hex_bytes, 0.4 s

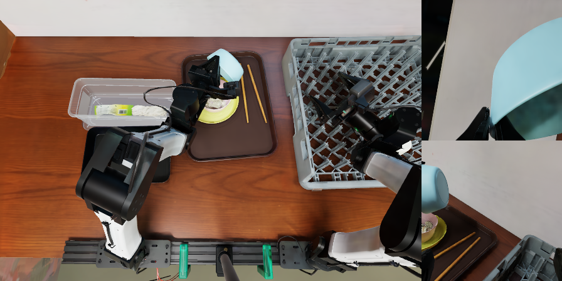R 303 577 347, -61 3 79, 77 -24 60, 90. L 13 584 438, 42 -6 91, 19 98 -2, 4. Camera 792, 0 94 33, 100 0 0

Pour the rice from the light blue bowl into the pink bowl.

8008008008008008000127CC7E57999018357A3FFF
